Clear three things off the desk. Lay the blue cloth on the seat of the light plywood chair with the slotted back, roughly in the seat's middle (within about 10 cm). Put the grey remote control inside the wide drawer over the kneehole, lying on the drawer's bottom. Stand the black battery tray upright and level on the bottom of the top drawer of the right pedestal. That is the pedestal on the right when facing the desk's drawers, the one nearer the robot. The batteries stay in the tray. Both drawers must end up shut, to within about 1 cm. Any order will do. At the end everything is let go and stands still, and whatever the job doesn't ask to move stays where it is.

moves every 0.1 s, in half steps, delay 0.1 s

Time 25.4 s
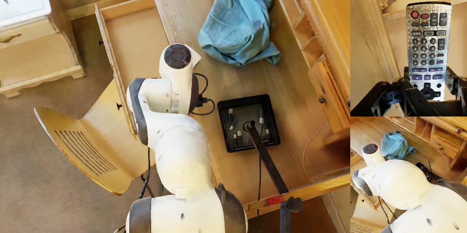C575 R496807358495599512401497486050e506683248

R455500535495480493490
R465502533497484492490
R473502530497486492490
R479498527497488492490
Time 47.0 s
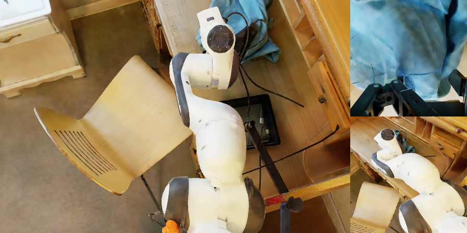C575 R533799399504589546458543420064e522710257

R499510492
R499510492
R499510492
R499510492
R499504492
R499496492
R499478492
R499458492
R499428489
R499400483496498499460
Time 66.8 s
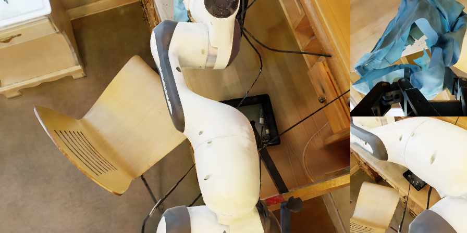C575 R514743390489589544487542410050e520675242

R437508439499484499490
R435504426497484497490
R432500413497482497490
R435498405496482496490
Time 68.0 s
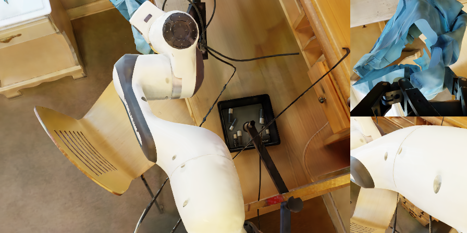C575 R486745369481590539510541410049e515661229

R448514411497482495490
R445526408497482495490
R446536410497482495490
R449544412500482494490
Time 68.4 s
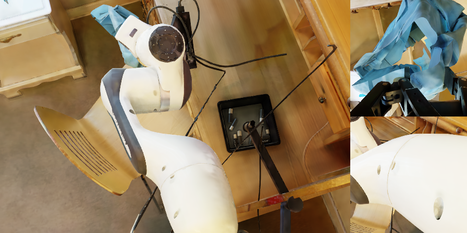C575 R476748360478591536520540411049e514658225

R452552415500480494490
R455556418500480494490
R457560419498480493490
R474540436500488494490
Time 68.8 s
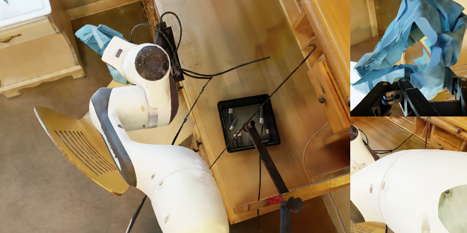C575 R467757351476591533530539413049e512656224

R472540438500488494490
R468544437500486494490
R461552433500482494490
R461568436498482493490
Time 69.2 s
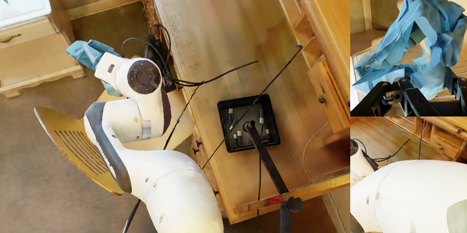C575 R463763345475592531535539415049e512656224

R467578444499484492490
R473582455499486492490
R487592470501490490490
R497600482501492490490
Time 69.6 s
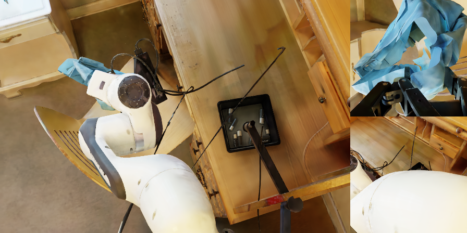C575 R456775338474592528543537418049e510658226

R505604488501496490490
R504606493499498492490
R502606494499498492490
R500604494499498492490
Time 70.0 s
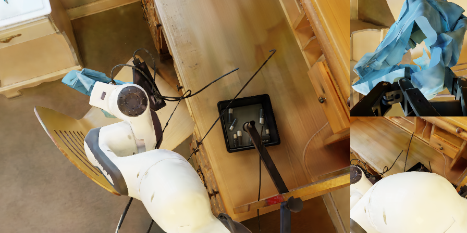C575 R457790336477593527547535419049e509664233

R499574499499500492490
R497572503499500492490
R496576504501500493490
R499588504501500493490
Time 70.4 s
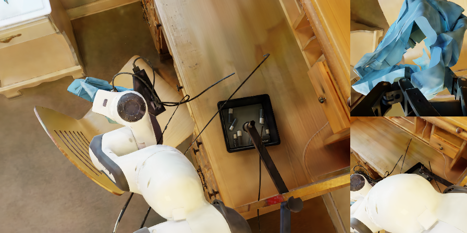C575 R457802336479594526550533420049e507670239

R497570503500500494490
R501576501498500493490
R506580500498500493490
R507584498497500492490
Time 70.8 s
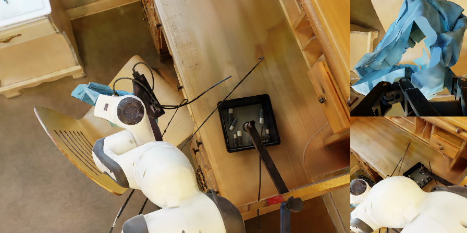C575 R458813336481595524551531420048e504676244

R511592491495500490490
R515596489492502491490
R516588488494502492490
R519588488492502491490
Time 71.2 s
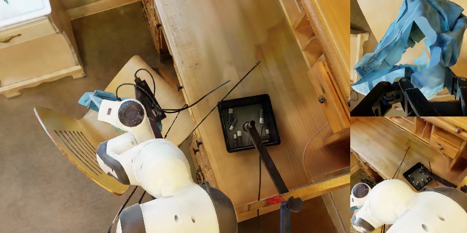C575 R460827333485597520553525419048e502683248

R522588485491502489490
R520582486492502491490
R522586485491502489490
R524590482489500488490
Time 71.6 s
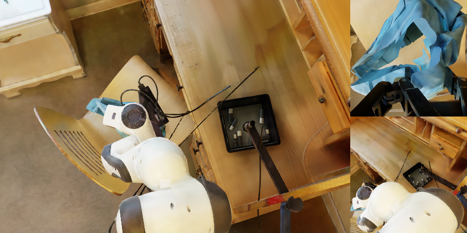C575 R463837331487598517553521418048e501690251

R523584483489500488490
R527588479487502488490
R528590477487502488490
R526576480488500487490
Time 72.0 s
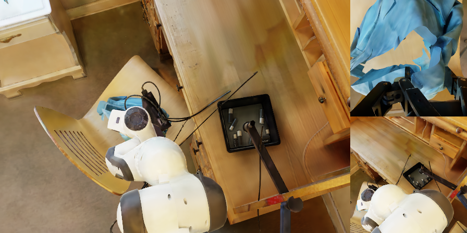C575 R466851328490599512554515417048e500699255

R531580477489500488490
R534584474489500488490
R529564480491500489490
R533570478491500489490
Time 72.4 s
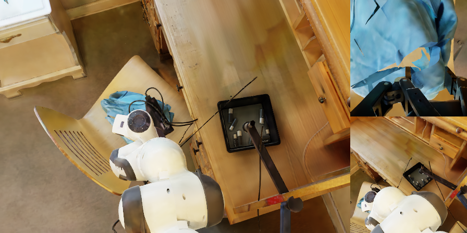C575 R469860325492599508554511416047e500706257

R533570478491500489490
R527556481491500489490
R527556479491500489490
R526552480491498489490
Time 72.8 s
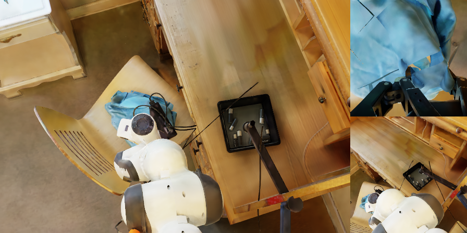C575 R473870323494600505553507416047e500713258

R526550480492498491490
R523546480492498491490
R522540482492498491490
R520534483492498491490
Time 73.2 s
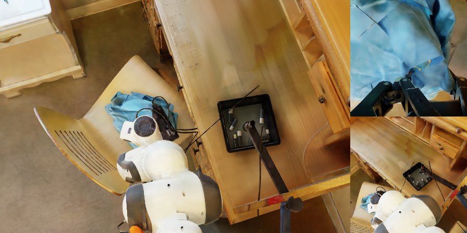C575 R475876321496600503553505415047e500718258

R517528483494496492490
R517526483494496492490
R516524482494496492490
R517526481494496492490
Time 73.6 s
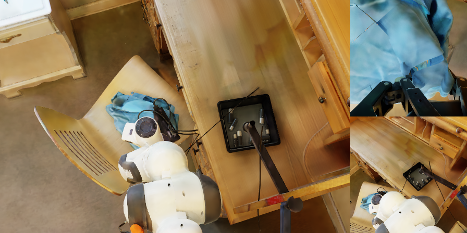C575 R476879320496600502553504415043e500721259

R515522484494496492460
R515516486494496492462
R512510489494498492462
R512506489495498493462
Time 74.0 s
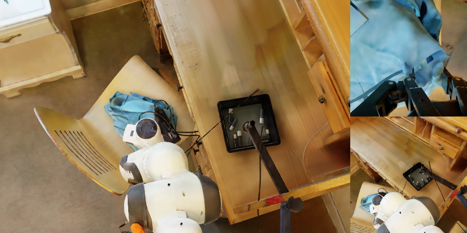C575 R477882320497600502553503415038e500723259

R512504489495498493490
R511504488495496493490
R509504490495498493490
R505502494
